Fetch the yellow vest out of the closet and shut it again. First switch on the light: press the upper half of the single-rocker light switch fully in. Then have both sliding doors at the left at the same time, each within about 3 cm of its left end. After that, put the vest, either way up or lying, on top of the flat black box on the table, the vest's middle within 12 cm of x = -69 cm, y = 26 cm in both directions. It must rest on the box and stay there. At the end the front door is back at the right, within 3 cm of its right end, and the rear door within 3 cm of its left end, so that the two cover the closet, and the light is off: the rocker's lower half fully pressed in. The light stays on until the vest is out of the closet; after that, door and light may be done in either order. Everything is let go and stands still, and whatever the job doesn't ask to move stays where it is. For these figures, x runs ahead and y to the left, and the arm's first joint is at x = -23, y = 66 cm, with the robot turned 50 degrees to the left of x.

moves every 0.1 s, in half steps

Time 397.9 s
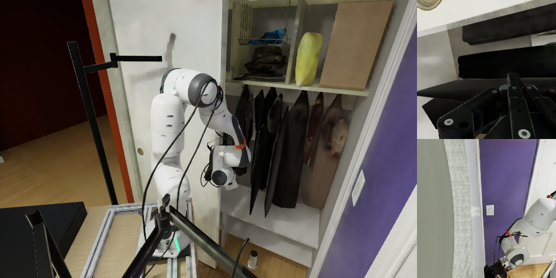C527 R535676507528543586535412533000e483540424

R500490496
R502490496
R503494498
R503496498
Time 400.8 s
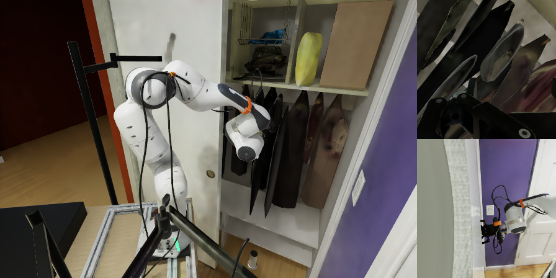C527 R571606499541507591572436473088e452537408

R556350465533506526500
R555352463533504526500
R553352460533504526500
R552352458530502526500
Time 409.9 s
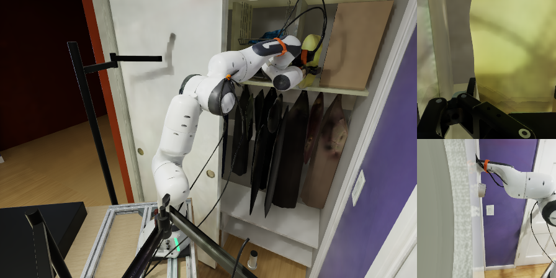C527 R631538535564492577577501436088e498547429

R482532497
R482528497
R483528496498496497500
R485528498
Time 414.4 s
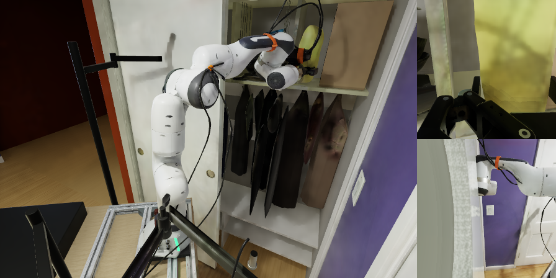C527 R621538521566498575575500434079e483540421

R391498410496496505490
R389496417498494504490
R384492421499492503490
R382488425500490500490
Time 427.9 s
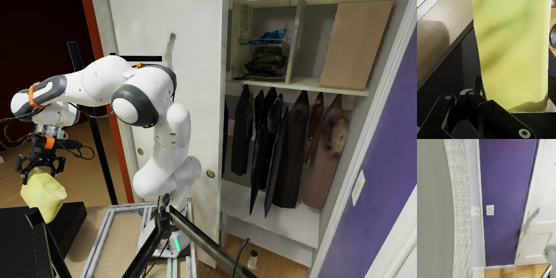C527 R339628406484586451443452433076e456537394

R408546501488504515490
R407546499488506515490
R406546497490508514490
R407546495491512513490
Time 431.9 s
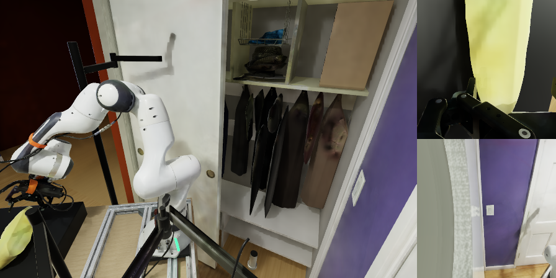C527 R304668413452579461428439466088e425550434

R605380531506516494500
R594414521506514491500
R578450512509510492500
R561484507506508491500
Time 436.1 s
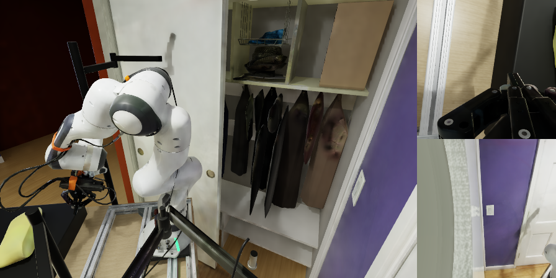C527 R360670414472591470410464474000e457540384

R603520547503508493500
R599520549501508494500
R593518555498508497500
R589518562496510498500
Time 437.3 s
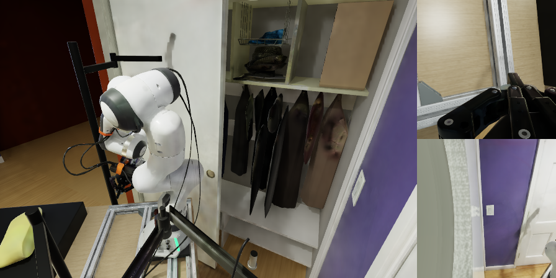C527 R391676445461586468409459502000e455538389

R567520573489522512500
R566518572491524513500
R565516573494526513500
R563516574497528514500
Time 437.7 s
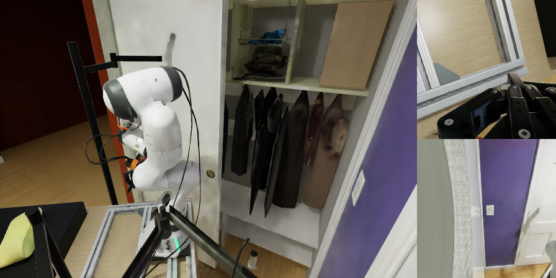C527 R400678457450582472413453517000e454537399

R558514574499528513500
R560514576501530513500
R561514578504532514500
R557514573506532513500
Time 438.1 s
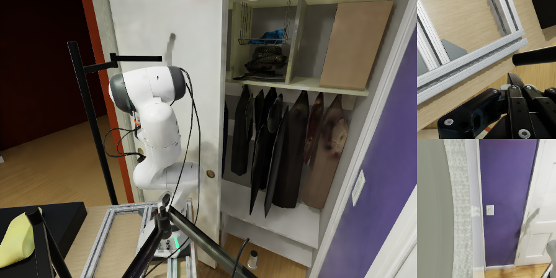C527 R409679468441578480421447530000e456536406

R562516572507534512500
R566518572509536511500
R572518570511538510500
R577518570511538510500
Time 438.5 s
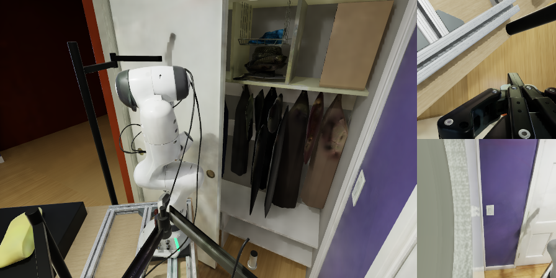C527 R418679478433574496432440542000e458536411

R582516567511538507500
R584516566513540506500
R586516562514540503500
R588516558514540503500
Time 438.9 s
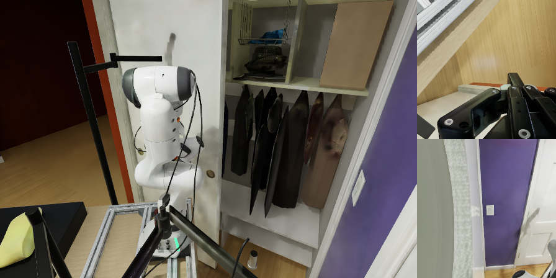C527 R429680489430570515445434551000e461536415

R591516554514540500500
R594516552514540500500
R595516546514542500500
R598516543513542499500
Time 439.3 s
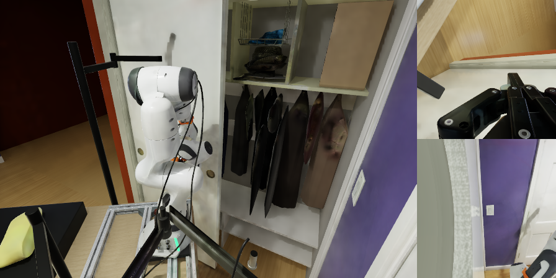C527 R442680497434566535459428556000e464537418

R600518539512542497500
R602518535511544495500
R604520529511544495500
R605522524511546495500
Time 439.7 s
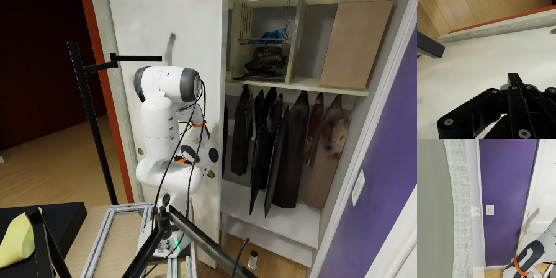C527 R456680504443562554473424559000e467537420

R605524517510546494500
R605526512507548493500
R605530505506548494500
R604532501506548494500
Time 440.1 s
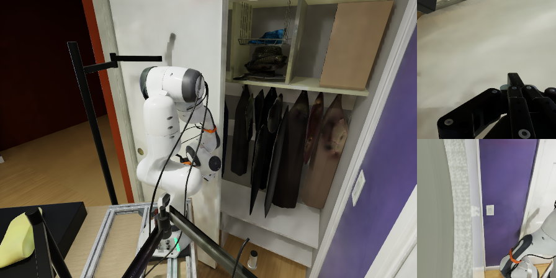C527 R471682507460559571487420559000e470538423

R603536492503550493500
R603538487503552493500
R594540481501550494500
R581538478500544496500
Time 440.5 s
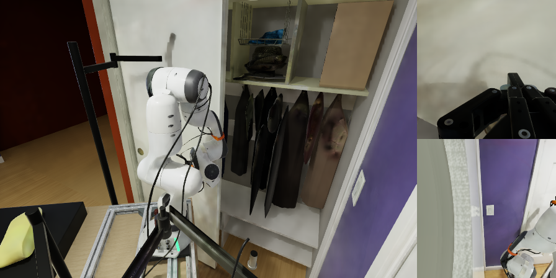C527 R486686507482557580501419558000e473539426

R565536476500538496500
R551532475498532497500
R539528476499526498500
R532524475499522498500
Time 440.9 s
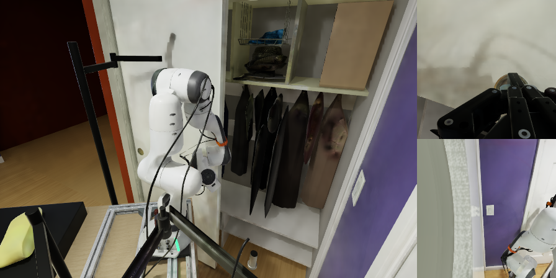C527 R494689506497557582511418557000e476540430

R523520476498516497500
R518520477498514497500
R514518477498514497500
R514518477498514497500
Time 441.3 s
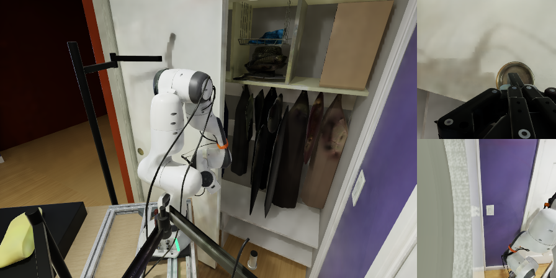C527 R498690506504556583515418555000e477541431

R514520477496516498500
R511520476496514498500
R505516478496508498500
R499514479
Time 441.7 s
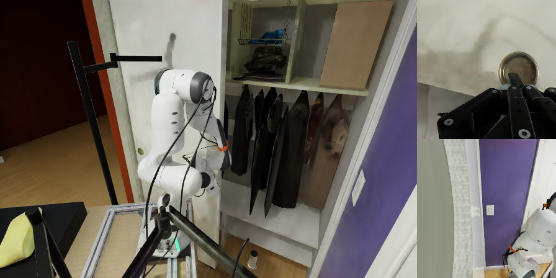C527 R501691505509556582518418554000e478541433

R496512482
R496510482
R496510482
R496510482
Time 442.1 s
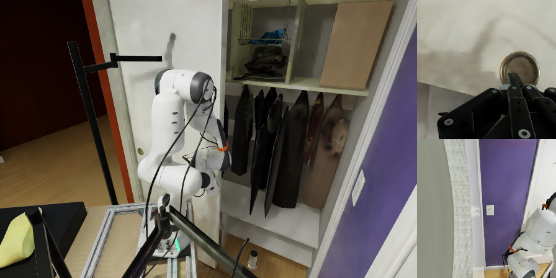C527 R500692505509556582518418554000e478541433

R496508482
R496506486
R499502491
hold
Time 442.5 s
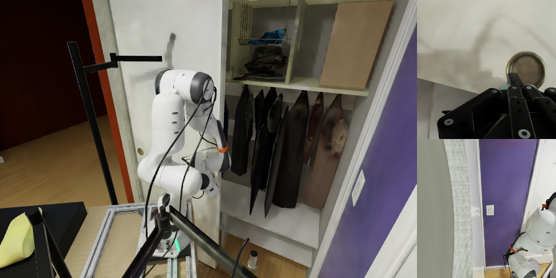C527 R500693503510557581518419555000e478541433

hold
hold
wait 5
R500502531501500502500
R500506559504500502500
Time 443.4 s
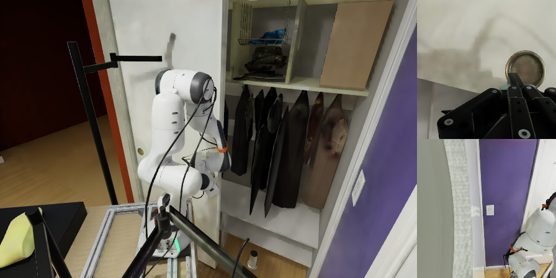C527 R501692504510557582518418555000e478542434

R505510575
R504516582
R498522565
R497524547496498505500
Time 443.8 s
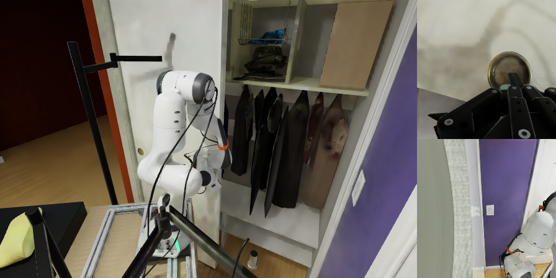C527 R503691513511554584516416552000e479543437

R492524533494500506500
R492522524494500506500
R493516526494500506500
R495514527494500506500
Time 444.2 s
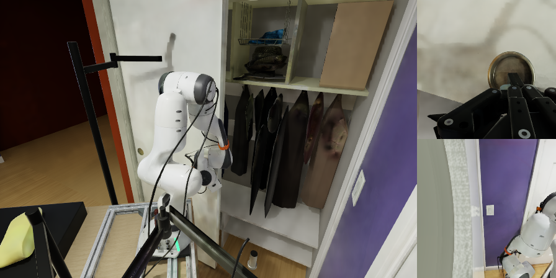C527 R504693514511554583517416552000e480544439

R508512521494500506500
R521510515496502505500
R535510506495502503500
R546508497
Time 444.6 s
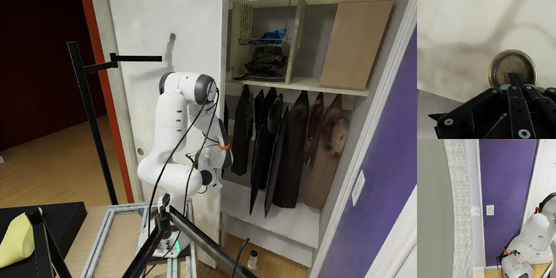C527 R505693515511555583517417553000e480544440

R569508485497506502500
R593508475496512500500
R616508463496518500500
R631506453496522498500
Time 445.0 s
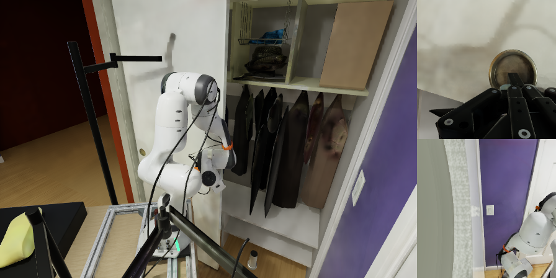C527 R511693512512555582518417553000e482545439

R640506448496524498500
R644506447498524497500
R642506448498524497500
R636504453498522497500
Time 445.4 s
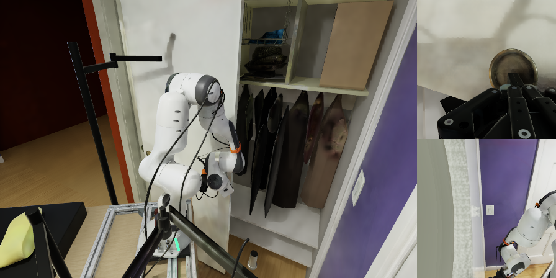C527 R526693503522556580521417552000e486545437

R629504454500520496500
R623504458500518496500
R619504461501516497500
R616504463501514497500e546516497
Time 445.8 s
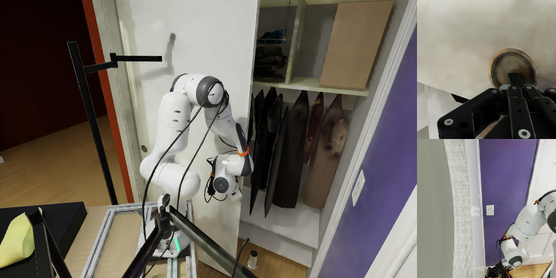C527 R540693496531555577524417550000e490545435

R616504463501514497500
R618504462501514497500
R618504459501516497500
R620504458501514497500
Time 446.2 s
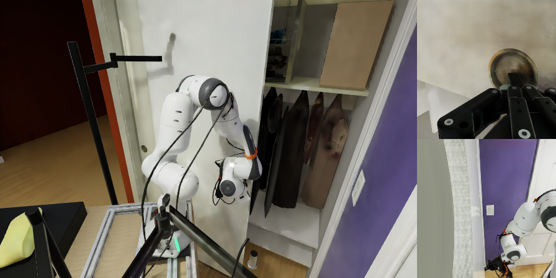C527 R553694489538555575525416549000e494547434

R620504458501514497500
R622504457501514497500
R623504456500514496500
R623504456500514496500
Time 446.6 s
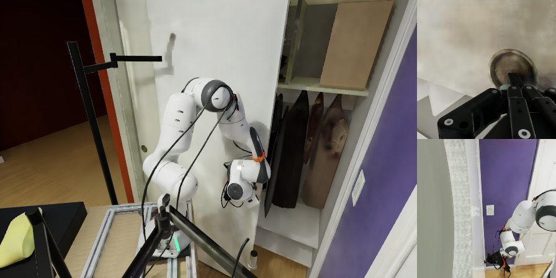C527 R566694482544554572526416547000e498548433

R622504454501514497500
R622502454501514497500
R622502454501514497500
R622502454501514497500
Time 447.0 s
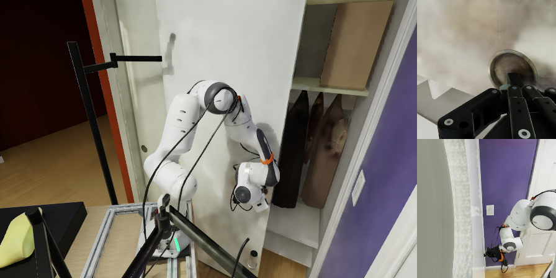C527 R579693474550553568527415546000e502551433

R622502454501514497500
R622502454501512497500
R622502454501512497500
R622502454501514497500
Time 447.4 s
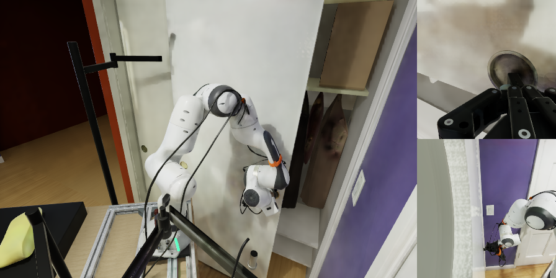C527 R592693467556552564529415544000e507554433

R621502452499514498500
R621502452499514498500
R621502452500514500500
R621502452500516500500
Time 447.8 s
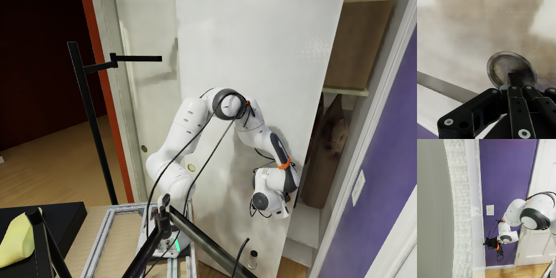C527 R605693460561551560530414542000e511557433

R622502449499516498500
R622502449497516499500
R622504449497516499500
R623504448497518499500e547546496
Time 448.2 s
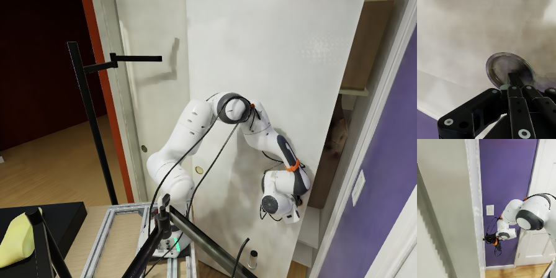C527 R618693453566550556531414540000e516561433

R623504448497518499500e549548495
R623504448499518498500
R621504448500518500500
R617504450500516500500
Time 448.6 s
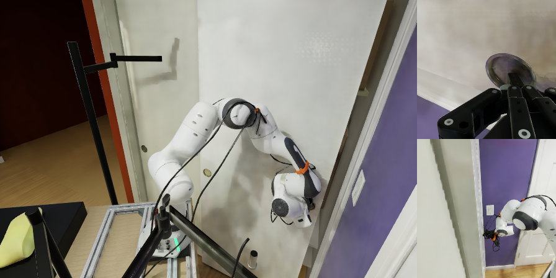C527 R631693445570549552532413538000e521566433

R604504456500514500500
R591504461498510501500
R574504468498508501500
R561506473497506502500
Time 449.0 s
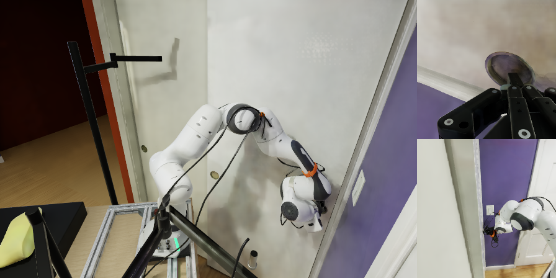C527 R641692438574547548532413536000e525570431

R531510466496510509500
R505518459496516517500
R472514459497520521500
R448504462498522523500
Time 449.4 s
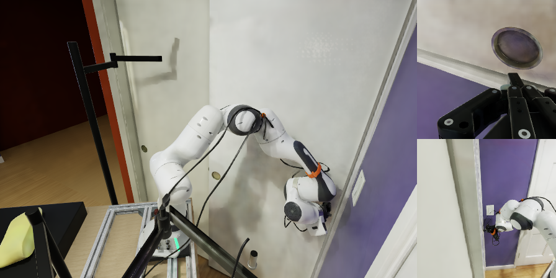C527 R643693430575551541539415535000e525570430

R438458468501524521500
R434416473505528516500
R437376478508528509500
R438352484510528505500
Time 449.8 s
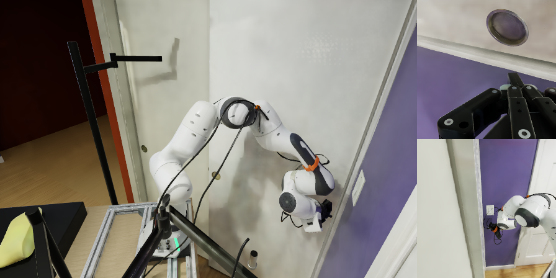C527 R637683423577555532548417528000e518561427

R440346488513526501500
R443346488514524500500
R449350487515522498500
R455352485515522498500
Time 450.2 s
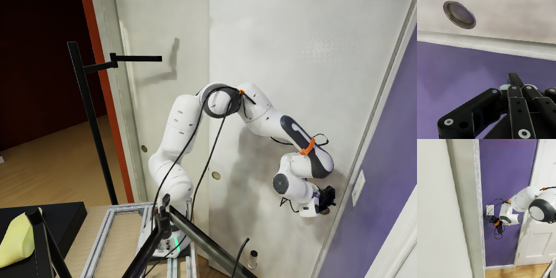C527 R633660418582551525548414517000e504549421

R479362485513520494500
R500372486512518493500
R531416493507512493500
R556458498502508496500
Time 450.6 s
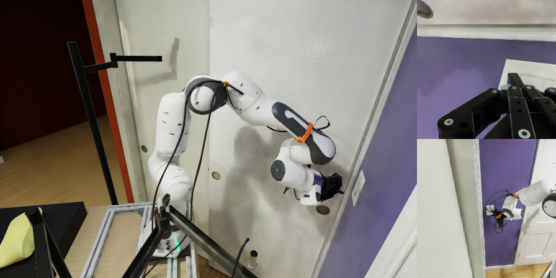C527 R634641413587545520544411509000e495543415

R562492501
R560512502498504504500
R549522502497502507500
R539522502497502507500
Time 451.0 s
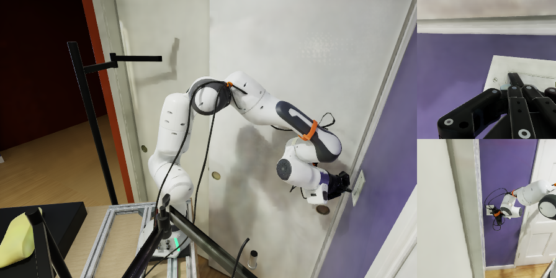C527 R640640412588543519543410508000e498544416

R532516501497500507500
R528512504497500507500
R527508505
R527508505
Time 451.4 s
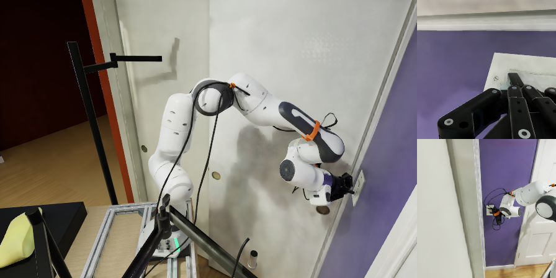C527 R642641411588544519543410508000e500546417

R527508502
R527508502
R533508500
R540508496
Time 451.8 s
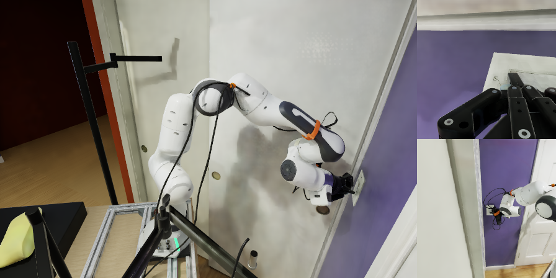C527 R642641411588544519544410508000e500546417

R514504503500502507500
R489502512502502511500
R460494518503504512540
R438488525504502514540
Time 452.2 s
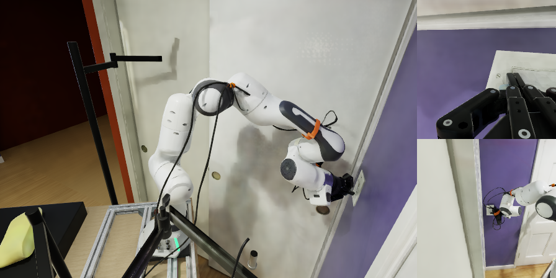C527 R641641410587547518546412506008e499545417

R423482532506500513540
R435482532506498510540
R438480525505498508540
R443480519504498507540
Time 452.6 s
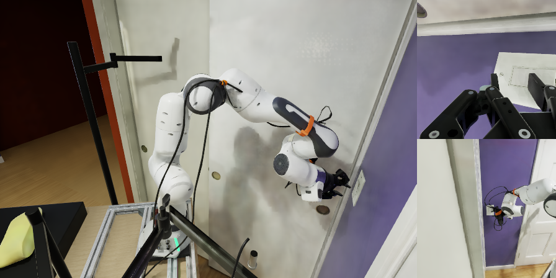C527 R633639411586548518549413502045e493542414

R447484517503498508540
R452486518501498506538
R460486518500498507528
R465488520500496507519
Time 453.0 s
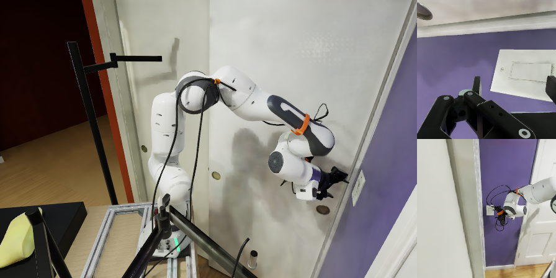C527 R628637410585549518550413500083e488540411

R468490520499496506510
R470490519499496506500
R468492517500498507500
R474492519499498506500
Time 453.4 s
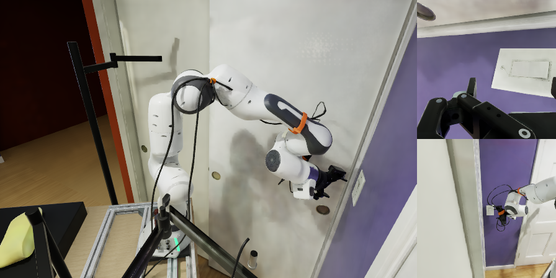C527 R625636410585550518550414499088e486539409

R479494520499496506500
R485496521499496506500
R487500520499496506500
R489500521499496506500
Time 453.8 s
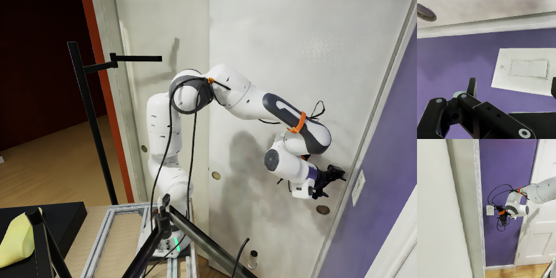C527 R624635410585550518551414499088e484539409

R489500521499496506500
R493498519
R494498513
R496498505
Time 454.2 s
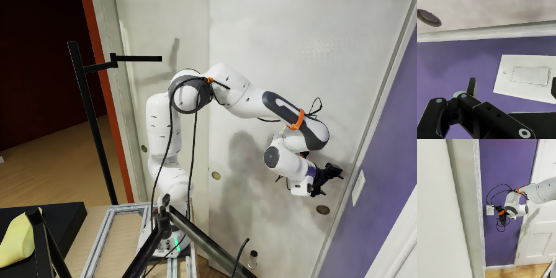C527 R623635413583552519552415501088e484539409

hold
R500502496
R501502497
R502502496
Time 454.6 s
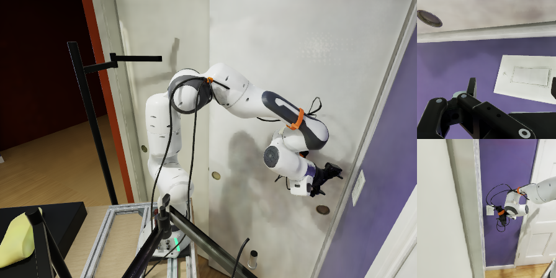C527 R623635413583552519553415501088e483538409

R502500496
R502500496
R502500496
R502500496
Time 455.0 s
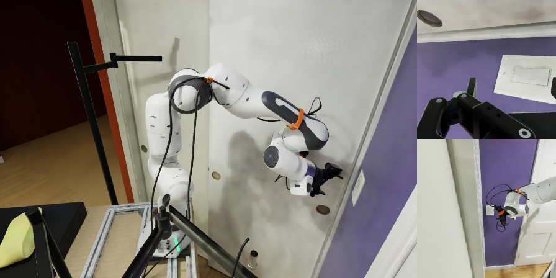C527 R623635413583552519553415501088e483538409

R502500496
R502500496
hold
hold
